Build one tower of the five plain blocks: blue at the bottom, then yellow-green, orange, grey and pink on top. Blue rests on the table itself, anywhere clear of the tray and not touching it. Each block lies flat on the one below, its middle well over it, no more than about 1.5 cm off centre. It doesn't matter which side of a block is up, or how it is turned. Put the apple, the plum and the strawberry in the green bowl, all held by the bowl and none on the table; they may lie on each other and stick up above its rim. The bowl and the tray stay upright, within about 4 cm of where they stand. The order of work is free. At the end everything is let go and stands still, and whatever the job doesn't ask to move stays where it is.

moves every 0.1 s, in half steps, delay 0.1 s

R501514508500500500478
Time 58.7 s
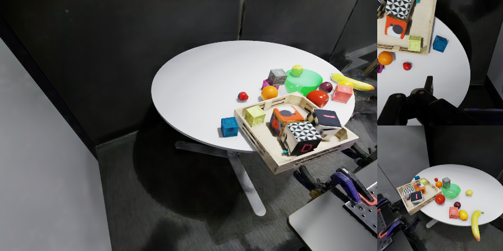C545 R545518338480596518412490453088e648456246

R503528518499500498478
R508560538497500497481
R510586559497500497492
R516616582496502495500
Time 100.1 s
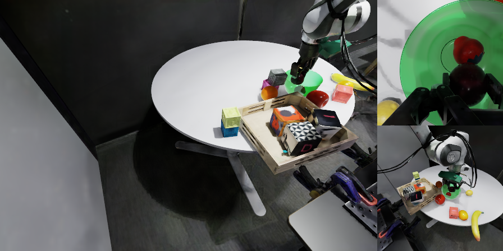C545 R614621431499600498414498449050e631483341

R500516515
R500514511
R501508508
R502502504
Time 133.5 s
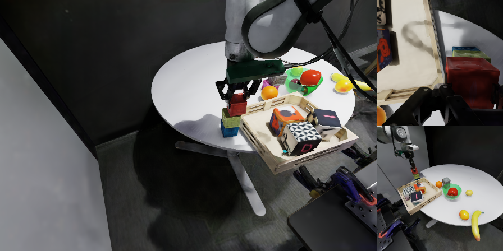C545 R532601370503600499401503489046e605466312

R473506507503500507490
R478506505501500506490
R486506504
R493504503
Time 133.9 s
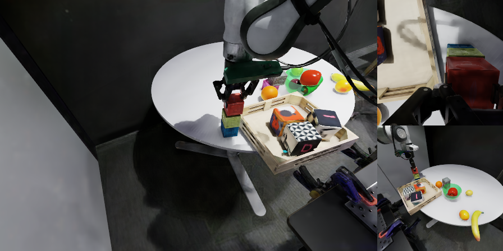C545 R529602371501600500401501489046e604466312

R496502502
hold
hold
R501496497
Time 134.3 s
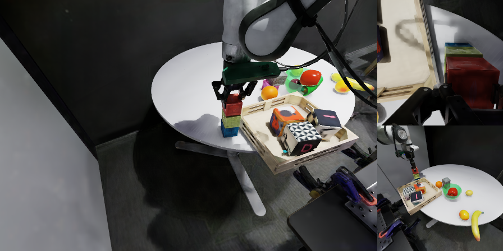C545 R528602371500600500401500489046e604467313

R501498497
R501498497
R501498497
R501498497
R501498497
R501498497
R501498497
R501498497
R501498497
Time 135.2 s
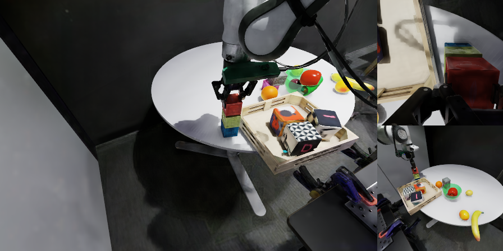C545 R528602371500600499401500490046e604467313

R501498497
R501498497
R501498497
R501496497500498500540
R503496497500500500540
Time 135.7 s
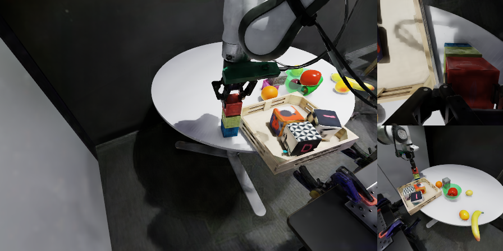C545 R528602371500600499401500489046e604467313

R504496498500500500540
R504496498500500500534
R504496498502500499525
R504496498502500499515
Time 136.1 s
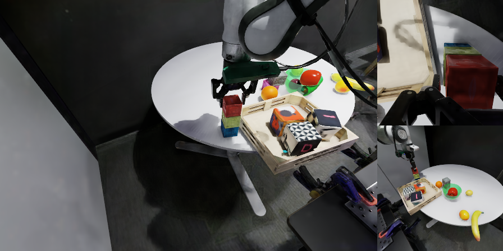C545 R528602371500600499401500489077e604467313

R503498497502500499506
R503500497
R503500497
hold
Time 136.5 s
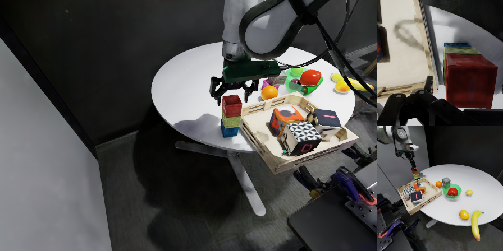C545 R528602371500600499401500489088e604467313

hold
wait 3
R501484502
R502468504
R515444515500498500500
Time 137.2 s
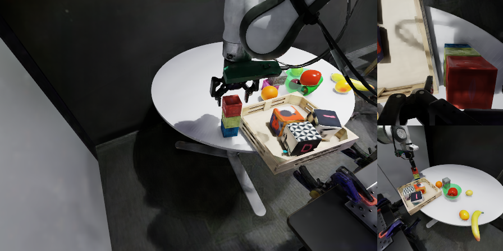C545 R528601371500600500401499488088e605466312

R528426525
R561424550497478499500
R586430574496462500500
R611452596496440500500
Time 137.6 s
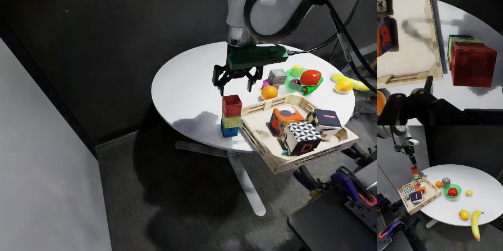C545 R532592376500600502401500483088e608463309

R623472608495424498500
R623492608493412499500
R615502605493406499500
R604510606494404501500
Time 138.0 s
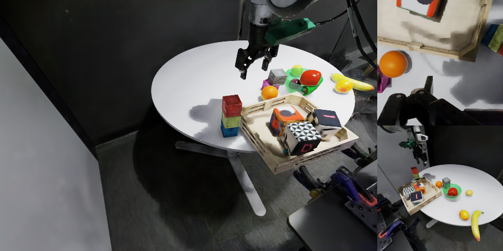C545 R551587392501600502414502449088e615461310

R596516607494402501500
R590524609494402501500
R590532614494400501500
R592540617494404501500
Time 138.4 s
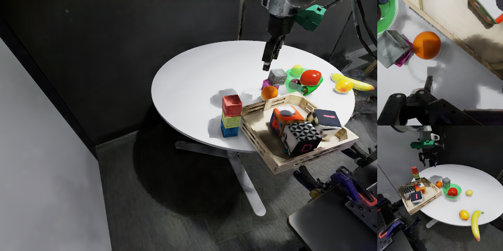C545 R568587406501600502448502415088e621462315

R593546621494408501500
R584552614496422500500
R574554607496432500500
R555558587496448500500
